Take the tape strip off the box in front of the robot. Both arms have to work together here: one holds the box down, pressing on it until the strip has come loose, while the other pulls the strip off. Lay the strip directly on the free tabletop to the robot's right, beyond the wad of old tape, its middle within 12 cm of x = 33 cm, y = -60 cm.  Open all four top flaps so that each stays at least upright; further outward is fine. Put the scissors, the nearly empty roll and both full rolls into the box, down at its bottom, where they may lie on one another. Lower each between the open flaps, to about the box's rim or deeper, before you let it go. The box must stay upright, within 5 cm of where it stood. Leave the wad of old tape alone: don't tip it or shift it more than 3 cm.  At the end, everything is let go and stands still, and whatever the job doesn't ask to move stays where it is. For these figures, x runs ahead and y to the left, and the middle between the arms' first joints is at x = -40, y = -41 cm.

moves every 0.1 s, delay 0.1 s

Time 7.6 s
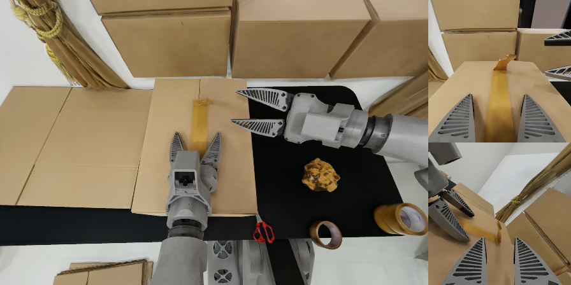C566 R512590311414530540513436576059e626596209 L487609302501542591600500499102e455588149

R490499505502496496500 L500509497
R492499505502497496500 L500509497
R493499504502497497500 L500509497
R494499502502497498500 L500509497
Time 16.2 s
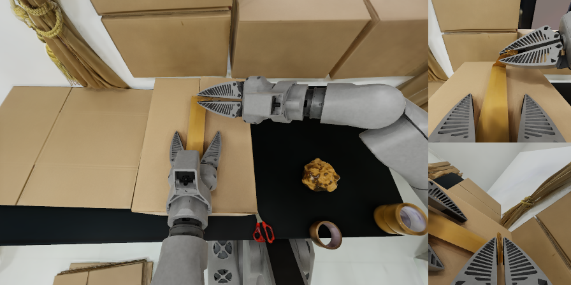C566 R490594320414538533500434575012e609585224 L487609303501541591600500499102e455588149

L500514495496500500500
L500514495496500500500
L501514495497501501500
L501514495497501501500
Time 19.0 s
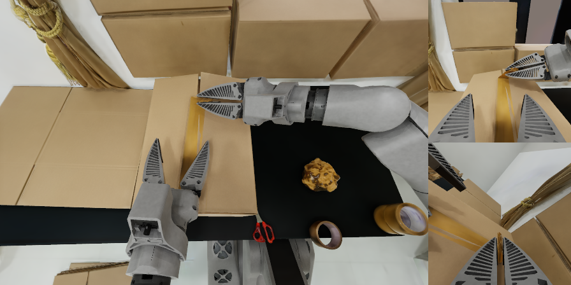C566 R490593318413538533500434575011e610585223 L479590286507531595600501492102e455575124

L488492484501503499500
R500475499 L482487480502504498500
R500452498 L471475472505506499500
R498438499 L465474467505506499500
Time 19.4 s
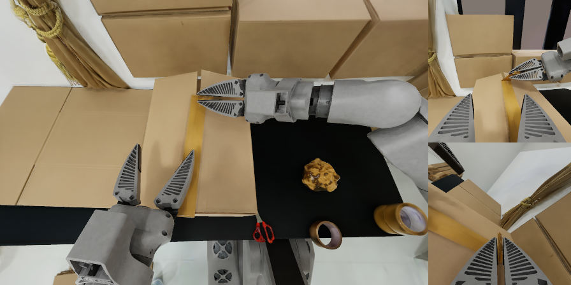C566 R491585318414538533500435576011e609583225 L471581278515526595599501485102e459566112

R497438498 L464474466504506499500
R510464503497501501490 L481492468502503498479
R523491509494502501490 L498510470501500499479
R529507512493503500490 L505515470500500500472
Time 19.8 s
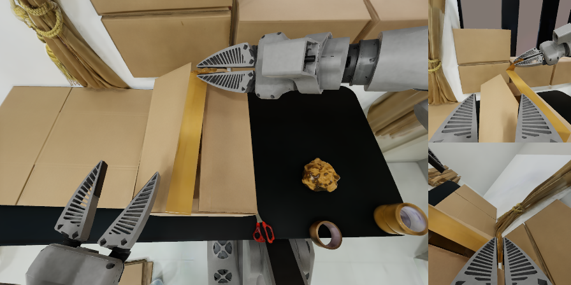C566 R495570320414539533502438578011e609578230 L463576265520522596598501479079e468557100

R530510512493503500490 L506513470500500500482e530482477
R530511511493503500490 L506514470499499500472
R531512512493504500490 L506514469499499500481
R530512511493504500490 L506514470500499499473
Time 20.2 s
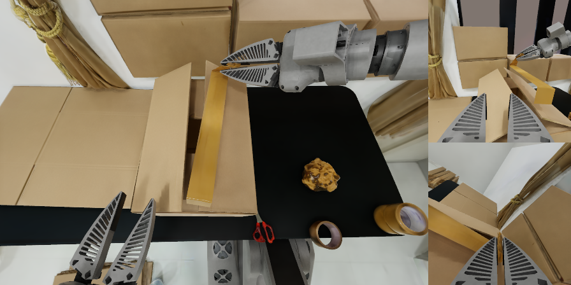C566 R508573325416542534506445583011e614578231 L466582253520522595598501479038e481552092

R530513511493504501490 L506514471500499500482
R530513511494504501490e520498501 L506516475500498500482
R530514511494504500490e521496502 L508517478501497500491
R533514514495504499490 L511518484502495500489
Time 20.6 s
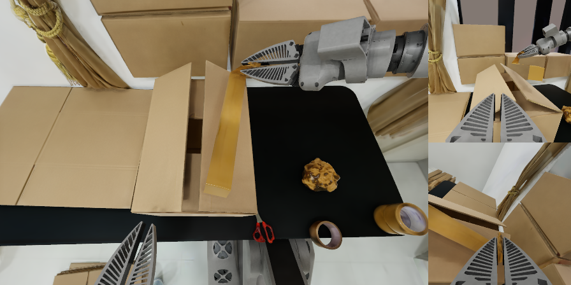C566 R520579330418545535511452587011e619577231 L471588243519521596598501481006e494548088

R531511513495504500490 L512520488502493500494e521487495
R530511511495504500490 L514521493503491500500e516488496
R529512510495504500490 L517524494503491500500
R530515511495505501490 L515521500503492500500
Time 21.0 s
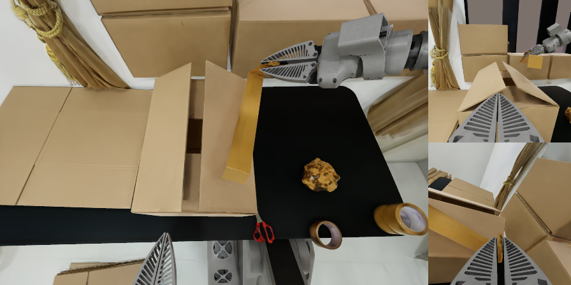C566 R532583335420548537516458589011e625577231 L479597241509516598600500491000e503547087

R530515510495505501490e518498498 L512519506503492500500e504509503
R529516510496505500490e519498498 L511515516502495500500e485514504
R532515513497505499490 L513513522
R530514511497505500490 L508507515
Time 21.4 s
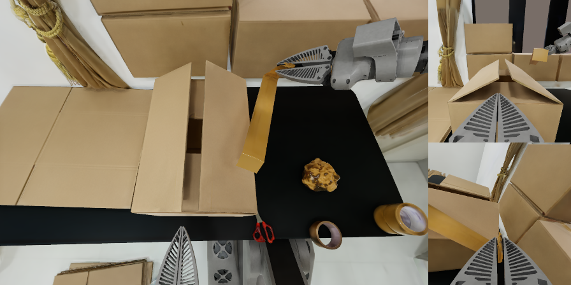C566 R545589340423550540523463590011e630576230 L484604246502514599600501498000e503551089

R529514510497505501490 L502502506e477501501
R527517509497505501490 Le472494499
R528517510498505501490 L503501499
R528516510499505501490
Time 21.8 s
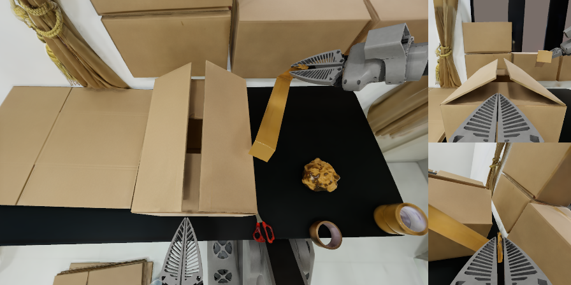C566 R556595345426551544530466589011e634577229 L484604248502514599600501498000e497553089

R528517510499505500490
R527518509498505500490e511501495 Le484495500
R527517509499505500490e511501494 Le482495500
R528518509500505500490
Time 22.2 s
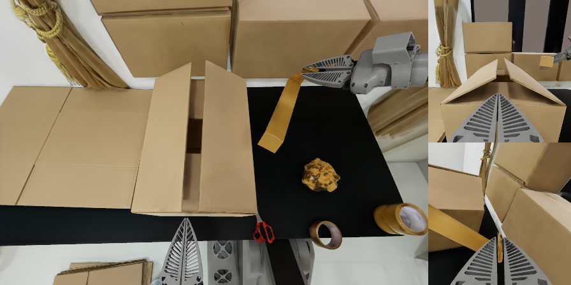C566 R568601349430552549537468587011e637578227 L484604248502514599600501498000e495552089

R527519508500505500490
R527519508500506500490
R527519508500506500490
R528519508500505500490
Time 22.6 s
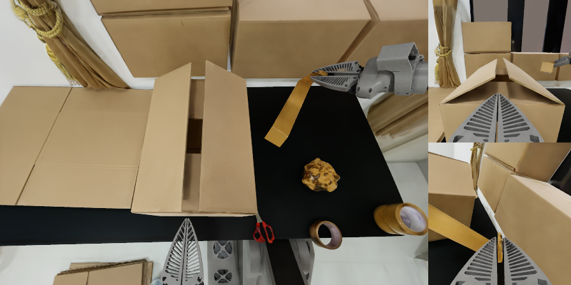C566 R579609353434552554544467584011e640580224 L484605248502514599600501498000e493552089

R528519509500505500490
R528519509501506500490 Le493498500
R528519508501506499490 Le493498500
R528521507501505499490
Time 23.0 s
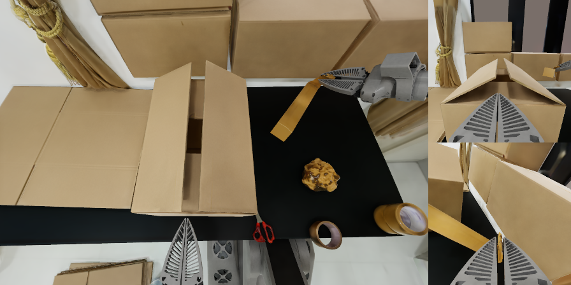C566 R591616356439552560550467580011e641581222 L484604248502514599600501498000e492552089

R528520508501505499490
R528520508501506498490
R528520508501506498490
R527521507502506498490
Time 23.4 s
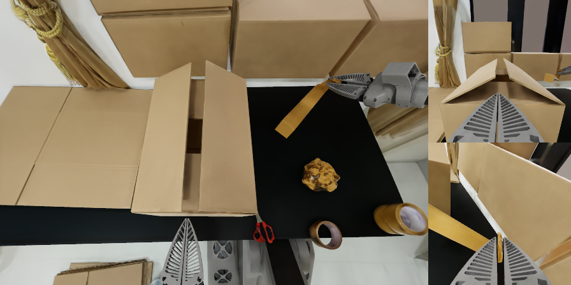C566 R602624360445552565556464575011e642582220 L484604248502514599600501498000e492552089

R527521507502506498490
R526523506502506498490
R526523507502506498490
R523525505503506497490
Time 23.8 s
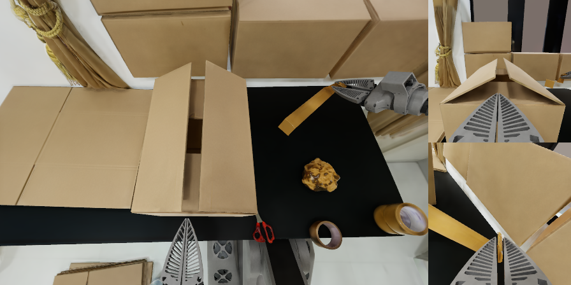C566 R613633363453552572561460569011e641584218 L484604248502514599600501498000e491552089

R522525505503507496490
R519528504503507496490
R518528504503507496490
R508519501501503497490
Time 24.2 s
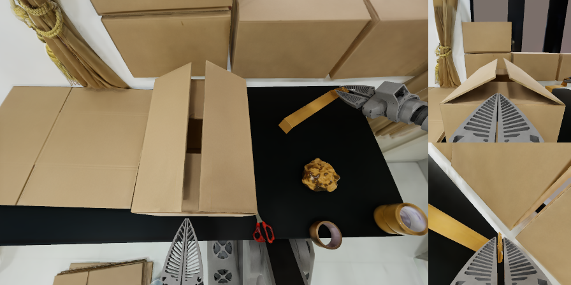C566 R623643366465551579566453559011e640586216 L484604248502514599600501498000e491551089

R504518500501503497490
R506519502503504496490
R505521500502504496490
R501513500
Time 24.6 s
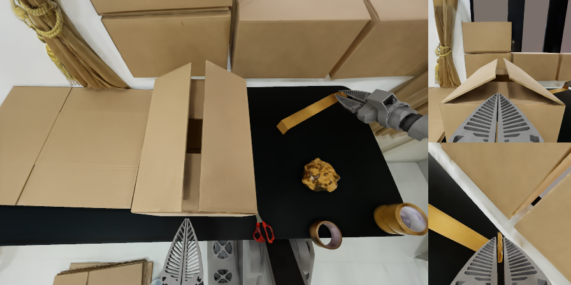C566 R627649367472550582566448554011e638588215 L484604248502514599600501498000e491551089

R499511500501502498490
R501512500501502498490
R500513499501502498490
R499510499
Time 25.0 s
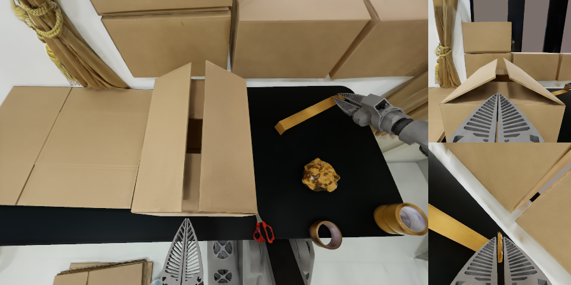C566 R628653368477550584567445551011e636589215 L484604248502514599600501498000e491551089

R497508499501501498490
R498507500
R498508499500501499490
R499507500501501499490
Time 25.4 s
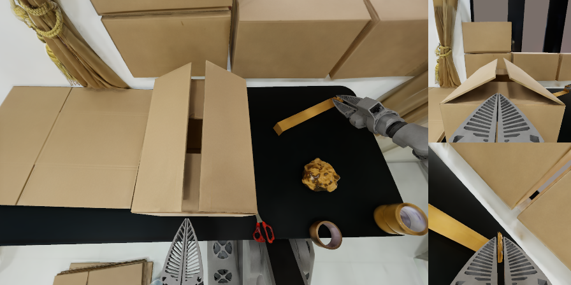C566 R628656367479549584566444549011e634590215 L484604248502514599600501498000e491551089

R499506500501501498490
R498504500
R497503499
R498502499
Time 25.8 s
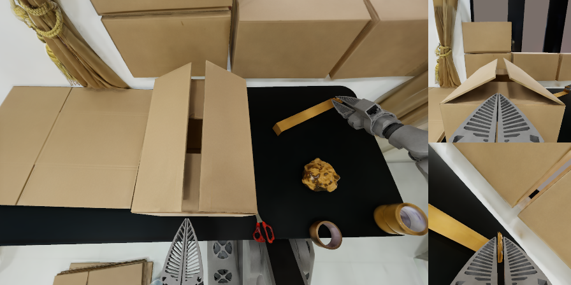C566 R629657368481549585566442548011e633590214 L484604248502514599600501498000e491551089

R498502499
R498502499
R498502499
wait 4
R500500500500500500520 L500500514
R500500500500500500520 L501501528
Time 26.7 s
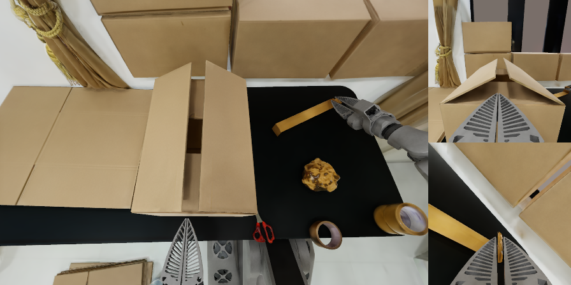C566 R628658367481549585566442548014e633591214 L484605249502515599600500498000e491554091

R500500500500500500540 L502499537
R500500500500500500528 L502498538501499500500
R500500500500500500520 L490489523502499501530
R500500500500500500509 L477479509503500501530
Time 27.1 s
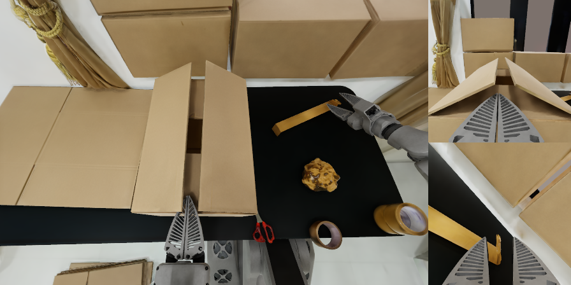C566 R628658367481549585566442548056e634591214 L482604261500514599600500500010e488563095

L481483503503501500520
R502495491 L482484502503501500534
R504489482 L475480502503501500531
R506492483 L481484502502501501516
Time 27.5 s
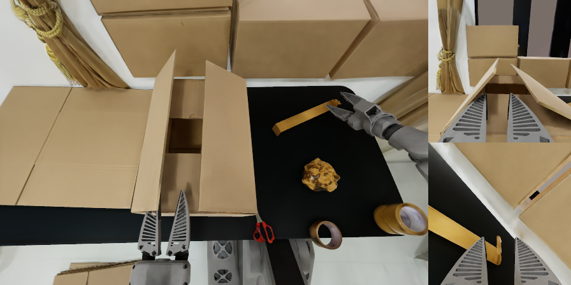C566 R628655365481549585565441548059e636592210 L471597261500510600600500500057e485563095

R506494481 L482485501502501501533
R506490479 L475481501503500500531
R505493482 L480485501502500500516
R505491481 L479484502502501500533
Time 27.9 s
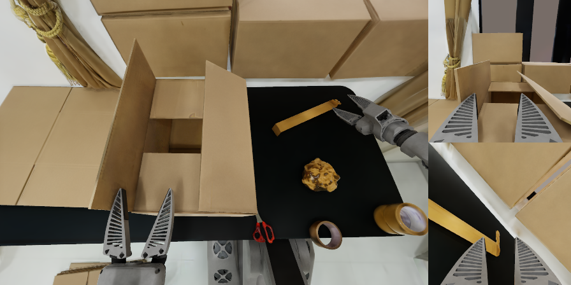C566 R630652358481549585565441548059e643595201 L463590261500507600600500500089e482562096

R506483478 L471479502503501500531
R506476478 L491493501501502501516
R504472480 L515510501498504501500
R504474485 L520513501498505500500
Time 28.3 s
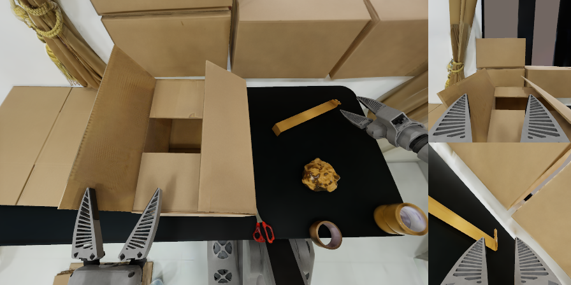C566 R632641350481549585566442548059e649595193 L459587262503505600600500497119e480561096

R503474486 L519513500498505501500
R503471485 L521514499497505501500
R503472487 L519513499497504501500
R502486492 L523516500497505501500
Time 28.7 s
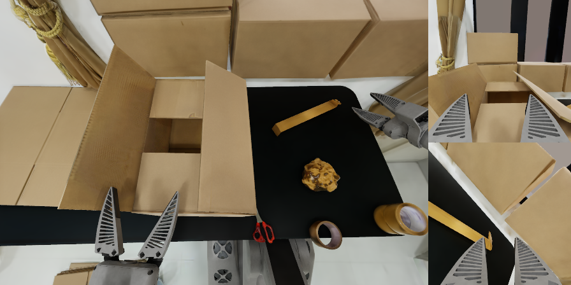C566 R633630345481549585566442548059e654594189 L466592262508508599600500492119e478561097

R501497497 L528519500496506501500
L529521499496507501500
L529521499496507501500
L530505501499504500500e506505500
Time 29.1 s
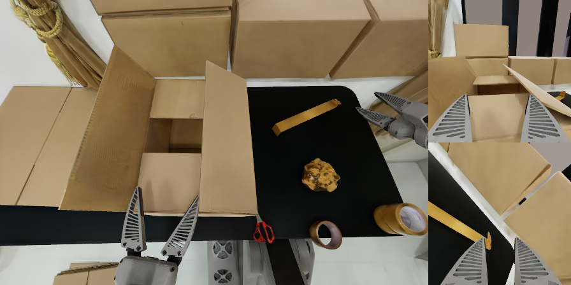C566 R633629344481549585565442548059e655593188 L477600262517513598599500483119e478562097

L531488502503501500500e513505498
L518487502503500500500
L517487502503500500500
L525483503504500500500
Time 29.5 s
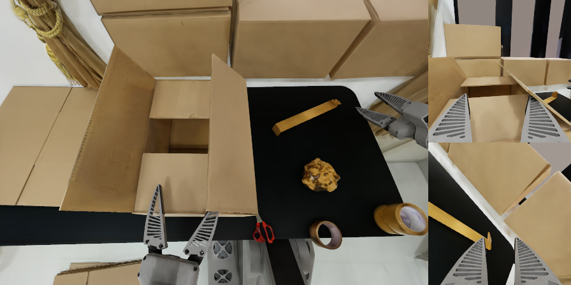C566 R633629344481549585566442548059e655593188 L487597263518510598598500482119e480563097

L517486502503500500500
L516486501503500500500
L525483502504500500500
L517487502503500500500
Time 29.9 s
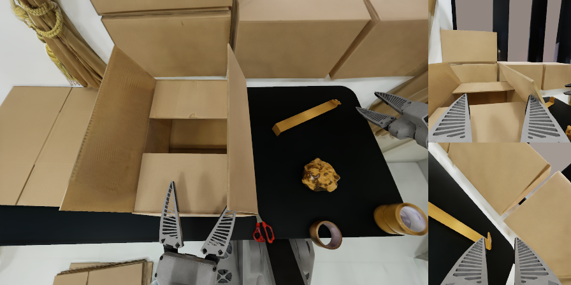C566 R633629344481549585566442548059e655593188 L497591264518505598598500482119e483564097

L516486502503500500500
L525482503505500500500
L517486502504500500500
L513500501499500501500
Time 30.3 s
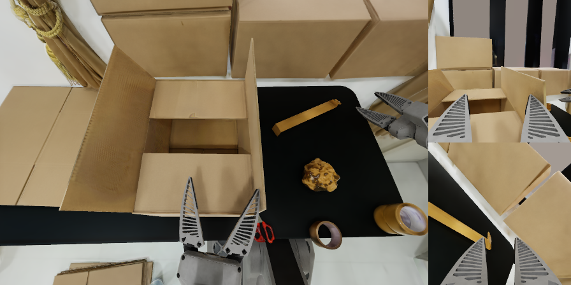C566 R633629344481549585566442548059e655593188 L504586264518501598598499482119e485566097

L520510501496500502500
L524516500495500502500
L524517499495500502500
L523517500495500501500
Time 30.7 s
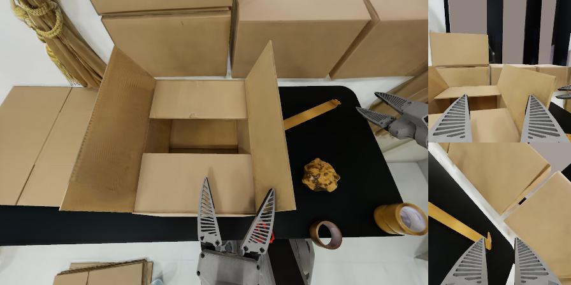C566 R633629344481549585566442548059e655593188 L514591265518506598598500482119e487567098

L523517500495500501500
L523516500496500502500
L523515501496500502500
L504501509497500501460
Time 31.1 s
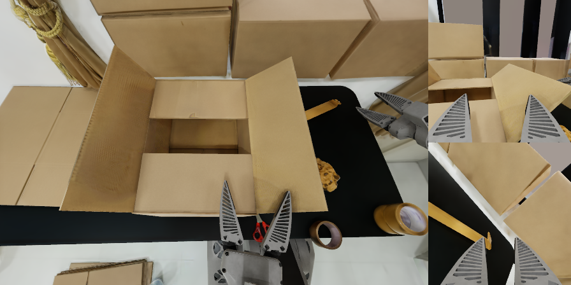C566 R633629344481549585566442548059e655593188 L524597264518513598598500482119e489570099

L484487517499500501460
L478478519501500501461
L485484514501501500485
L488486512500501500460
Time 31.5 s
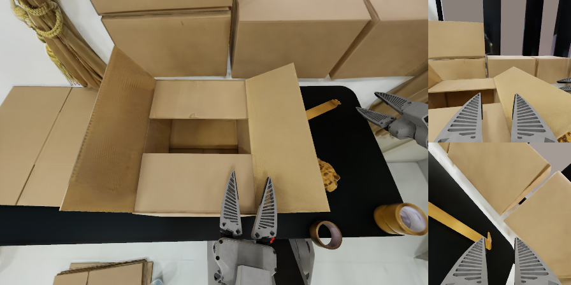C566 R633629344481549585566442548059e655593188 L517593270518514597598500482059e489574102

L488487511500500500460e505512508
L490487510501500500461e505511508
L491490509501500500483
L493491507
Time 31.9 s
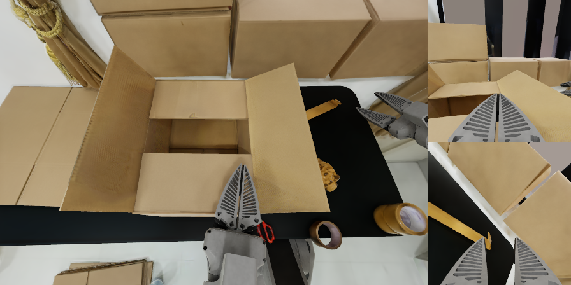C566 R633629344481549585566442548059e655593188 L513589274518514597598500482000e490578105

L494492506
L496494505
L497495504
L496495503
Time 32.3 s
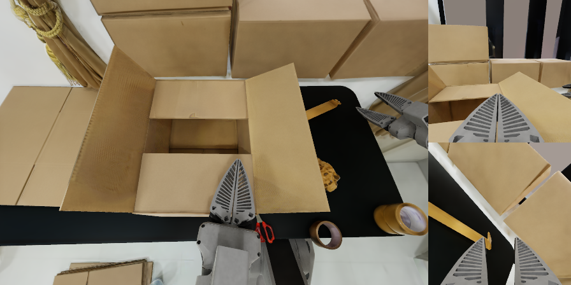C566 R633629344481549585566442548059e655593188 L511587276518514597598500482000e490580107

L496495503
L497495504
L498495503
L499496502
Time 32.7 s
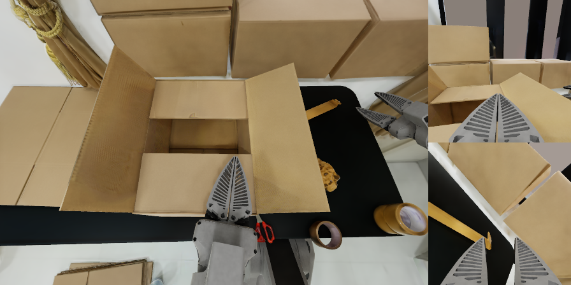C566 R633629344481549585566442548059e655593188 L509586277518514597598501482000e490581108

L499498501
hold
hold
hold
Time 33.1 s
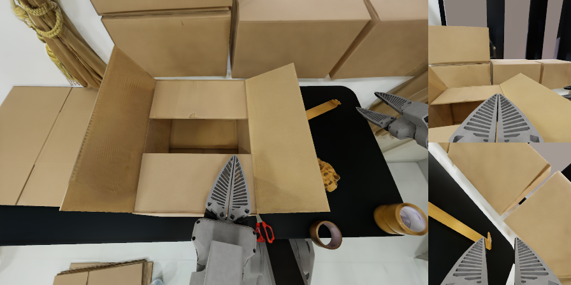C566 R633629344481549585566442548059e655593188 L509585277518514597598501482000e488584111

L492506508496503502500
L483513517492506503500
L481512522491507503500
L482511523492508503500
L481512523492508504500
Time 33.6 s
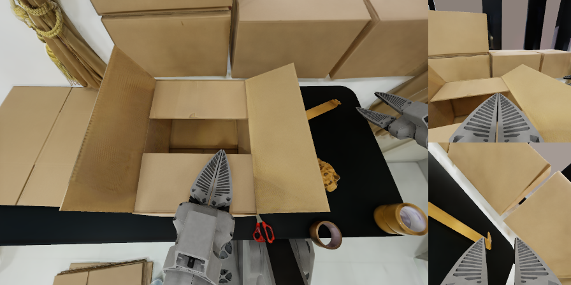C566 R633629344481549585566442548059e655593188 L501592283526527592596501472000e480591124

L480512523492507504500
L480512523491507504500
L479513523491508504500
L477513523492508504500
